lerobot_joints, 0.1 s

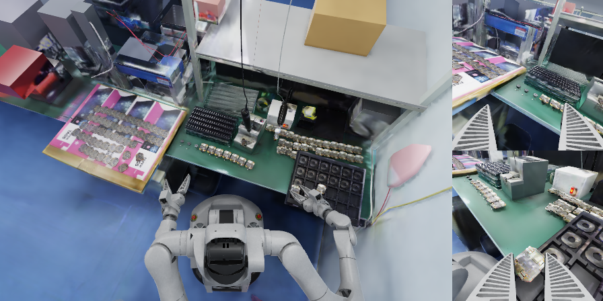R joints -141 -35 53 -128 36 -19 40, 330 -395 79, 70 37 -61, 50 -87 4, 51. L joints 140 -17 -10 -168 -16 31 -12, 359 260 177, 94 0 -35, 11 -95 29, 119. Camera -105 -6 1406, 46 0 -89, 0 -100 -1
{"right_j1.pos": -141.4, "right_j2.pos": -34.6, "right_j3.pos": 52.8, "right_j4.pos": -128.5, "right_j5.pos": 36.1, "right_j6.pos": -18.7, "right_j7.pos": 40.1, "right_grip.pos": 43, "left_j1.pos": 140.2, "left_j2.pos": -16.7, "left_j3.pos": -10.0, "left_j4.pos": -167.5, "left_j5.pos": -16.3, "left_j6.pos": 30.9, "left_j7.pos": -12.0, "left_grip.pos": 99}

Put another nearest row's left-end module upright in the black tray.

{"right_j1.pos": -143.5, "right_j2.pos": -32.0, "right_j3.pos": 53.5, "right_j4.pos": -128.3, "right_j5.pos": 34.7, "right_j6.pos": -15.7, "right_j7.pos": 41.3, "right_grip.pos": 38, "left_j1.pos": 140.2, "left_j2.pos": -16.7, "left_j3.pos": -10.0, "left_j4.pos": -167.5, "left_j5.pos": -16.3, "left_j6.pos": 30.9, "left_j7.pos": -12.0, "left_grip.pos": 99}
